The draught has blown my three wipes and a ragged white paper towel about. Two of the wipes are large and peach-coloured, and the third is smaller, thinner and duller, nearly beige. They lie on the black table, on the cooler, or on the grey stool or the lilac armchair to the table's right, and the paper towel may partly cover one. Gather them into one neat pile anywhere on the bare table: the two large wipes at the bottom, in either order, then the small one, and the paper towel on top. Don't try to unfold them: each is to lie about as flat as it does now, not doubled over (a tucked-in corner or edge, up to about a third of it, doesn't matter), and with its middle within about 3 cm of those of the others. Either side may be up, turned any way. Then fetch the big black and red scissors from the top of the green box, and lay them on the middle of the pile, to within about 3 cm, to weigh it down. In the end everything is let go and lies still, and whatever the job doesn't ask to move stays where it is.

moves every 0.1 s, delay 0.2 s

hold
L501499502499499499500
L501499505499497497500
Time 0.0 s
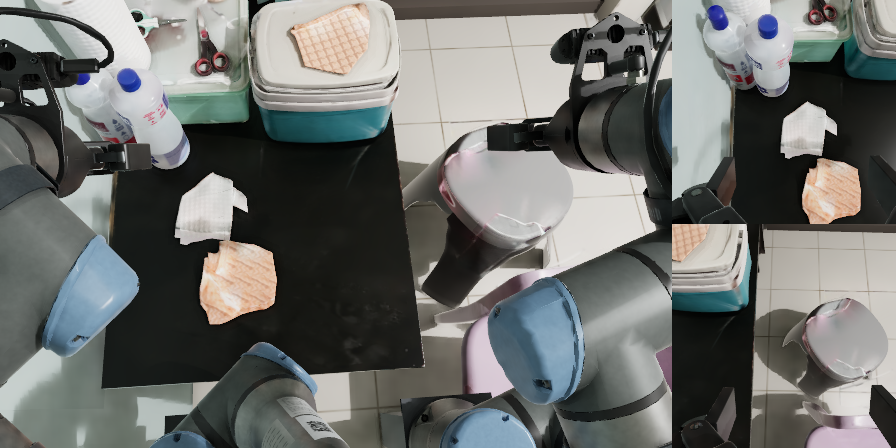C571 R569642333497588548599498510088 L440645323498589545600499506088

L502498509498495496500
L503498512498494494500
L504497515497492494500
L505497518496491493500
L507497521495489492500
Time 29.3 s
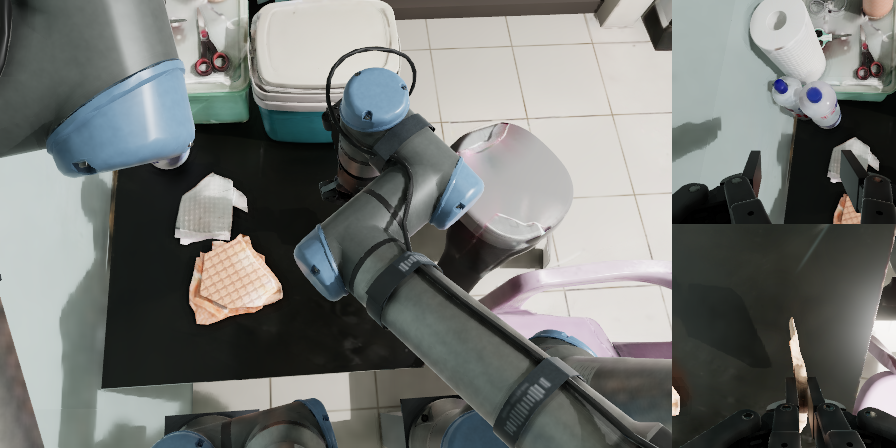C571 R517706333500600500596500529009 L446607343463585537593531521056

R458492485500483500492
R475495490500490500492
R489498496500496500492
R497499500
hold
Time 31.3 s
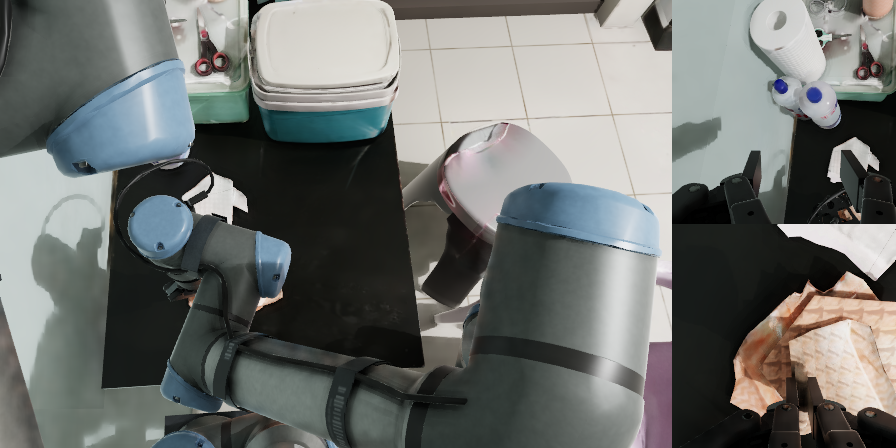C571 R457730304500600500583500556009 L446607343463585537593531521056

R500500499500499500540
R499500499500499500540
R498494499500500500540
R498488499500500500536
R497482499501500501523
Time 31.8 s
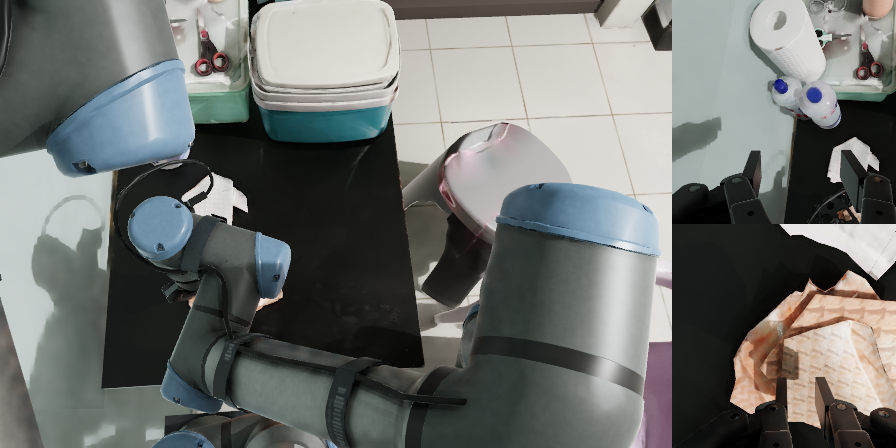C571 R457730304500600500583500556021 L446607343463585537593531521056

R498486499501500501510
R498492500
R499498500
hold
hold
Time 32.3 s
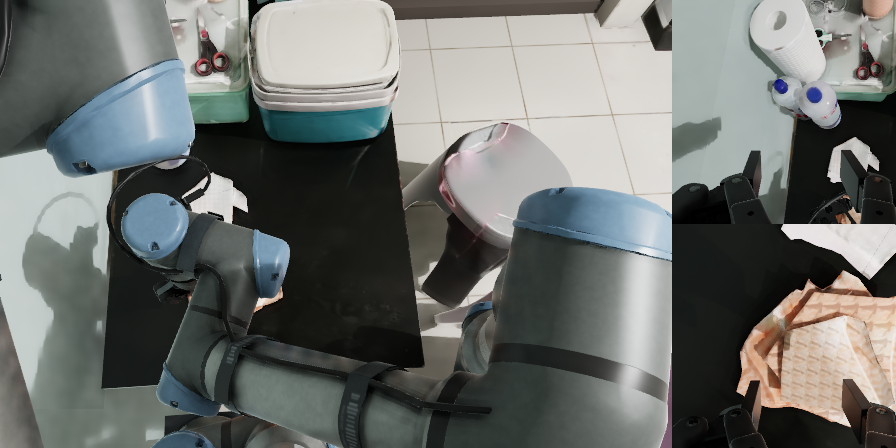C571 R457725303500600500583500556056 L446607343463585537593531521056

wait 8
R500500501500499500500
R499500501500498500500
R498500503500495500500
R497499504500493500500
R497500505500490499500
R497500506500488499500
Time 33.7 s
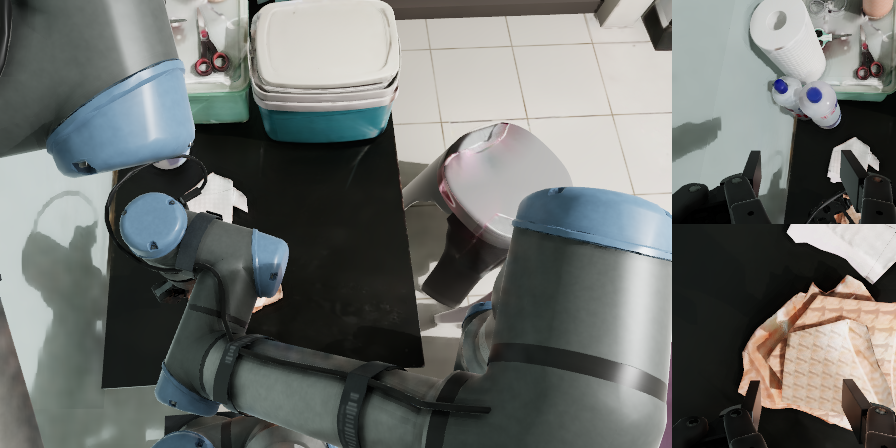C571 R456725304500600500581500559056 L446607343463585537593531521056

R496501507500486499500
R496500509500484500500
R495500509500482500500
R495500510500480500500
R493501510500479500500
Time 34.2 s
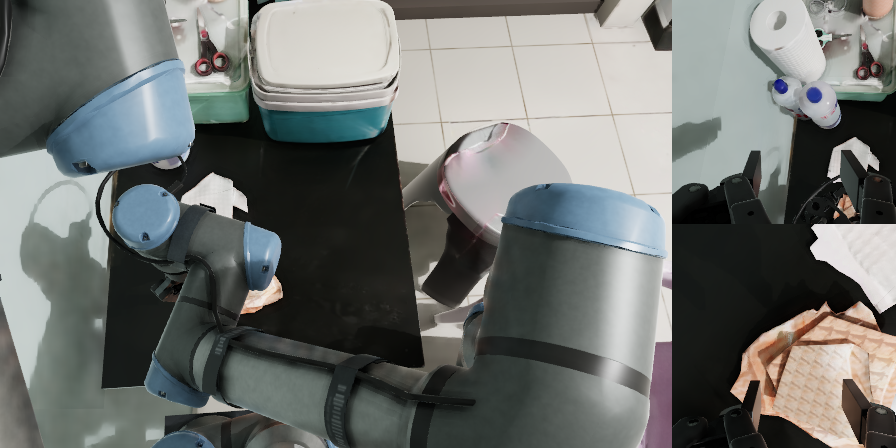C571 R454725306500600500566500575056 L446607343463585537593531521056

R493501512500478499500
R493501513500476499500
R493500513500475499500
R493501514499474500500
R493501514499473500500
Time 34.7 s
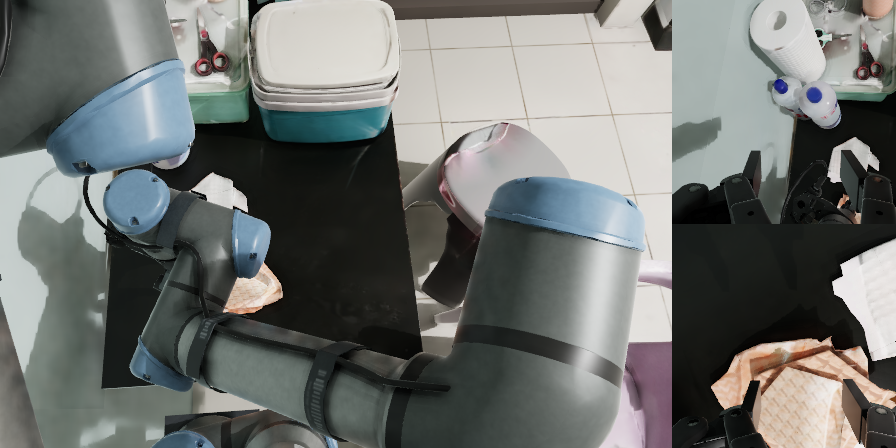C571 R451725311500600501537499593056 L446607343463585537593531521056

R493501515500472500500
R493501515500472500500
R493501516500472499500
R493502516500471499500
R493502516500471500500
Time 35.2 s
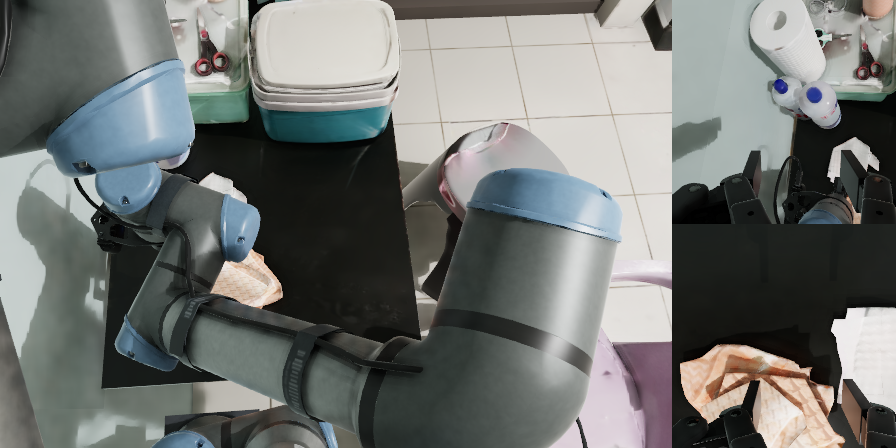C571 R448725317500600500498500600056 L446607343463585537593531521056

R493502516500471500500
R493502516500471500500
R493502515500471499500
R494503516500472500500
R494502516500473500500
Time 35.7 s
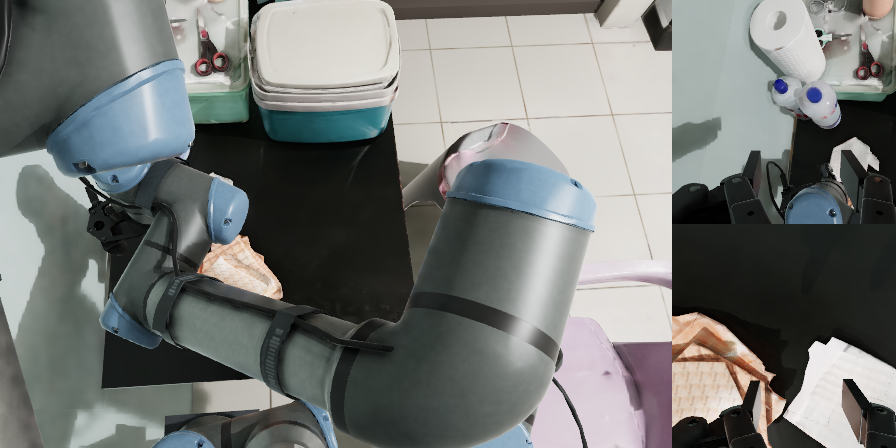C571 R444725325500600500450500586056 L446607343463585537593531521056

R495503516500473500500
R495502515500474499500
R496503514500475499500
R496503513500476500500
R496503513500477500500
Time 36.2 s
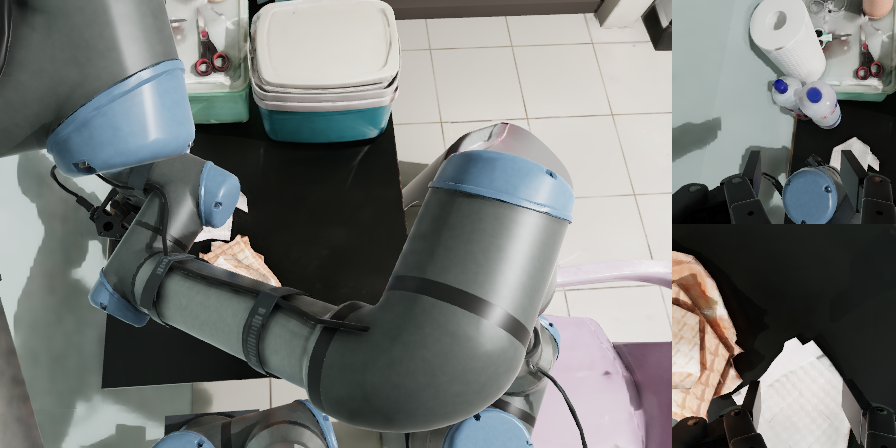C571 R441726331500600500421500561056 L446607343463585537593531521056

R496502512500479500500
R497502511500481499500
R498503510499483499500
R498503510499485500500
R498503509500487500500
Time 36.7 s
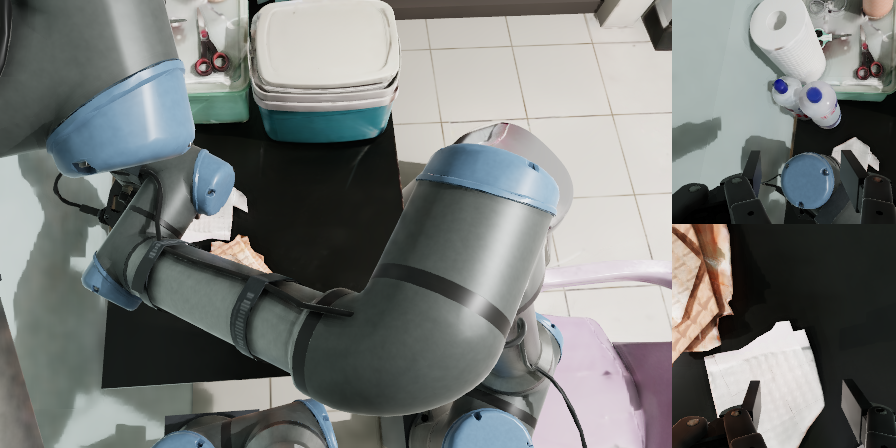C571 R439726336500600500404500530056 L446607343463585537593531521056

R498502507500488500500
R498502506500490500500
R499502504500493500500
R500502502500496500500
hold
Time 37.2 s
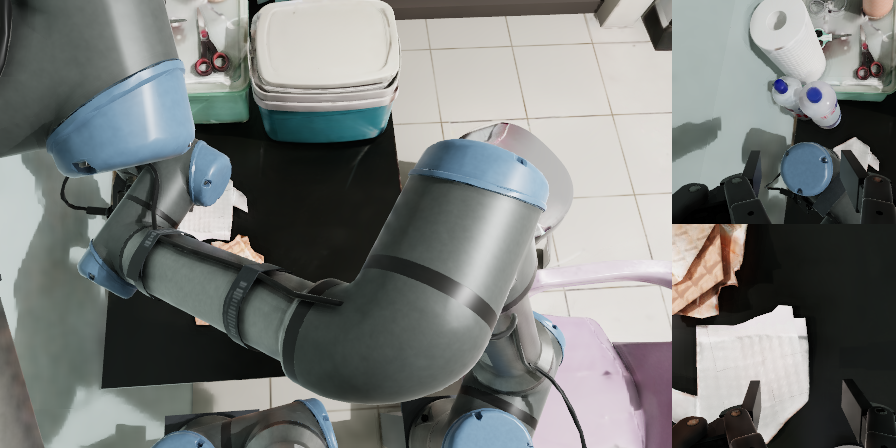C571 R438727340500600500400500508056 L446607343463585537593531521056

hold
hold
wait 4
R499506501
R498512501
R497516502
